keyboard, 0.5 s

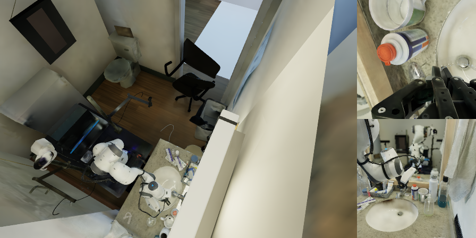R -92 1615 -1, 27 91 -31, -63 41 66, 8. Camera 1782, 0 90 44, 100 0 0

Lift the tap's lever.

> a9 r6 s99 k6 e14 l4 x8
